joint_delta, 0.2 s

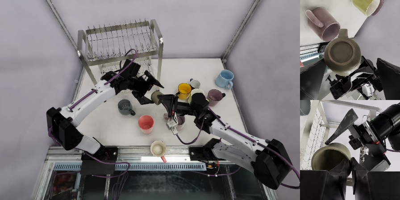R joints 37 58 27 24 -42 -100, 222 -31 255, 20 98 -7, -9 9 99, 8. L joints -37 88 81 -43 25 -82, 253 -15 248, 21 -68 -70, 50 -54 68, 91. Camera -125 2 848, 50 2 -87, 0 -100 -2

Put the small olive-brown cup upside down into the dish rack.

R500499500501497502492 L500513482508508493459
